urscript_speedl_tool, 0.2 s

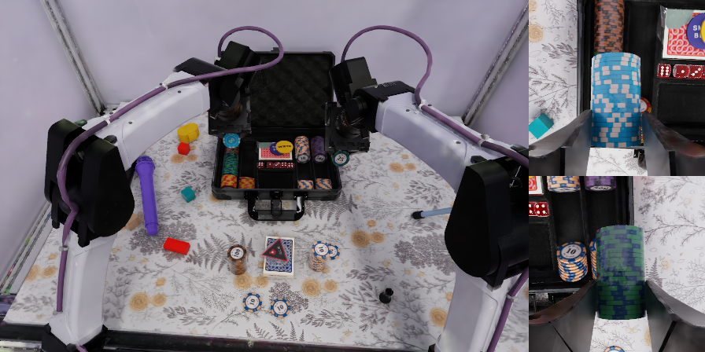R 173 553 553, 4 79 61, 100 -1 -5, 39. L -75 542 596, -3 77 64, 100 0 4, 39. Camera 712, 0 76 65, 100 0 0

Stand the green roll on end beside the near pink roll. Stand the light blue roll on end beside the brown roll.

speedl(in_tool([-0.072, 0.033, -0.044, -0.04, -0.39, 0.06]), a=5) # right
rq_move(255) # right
speedl(in_tool([-0.098, -0.043, -0.059, 0.05, -0.37, -0.08]), a=5) # left
rq_move(255) # left
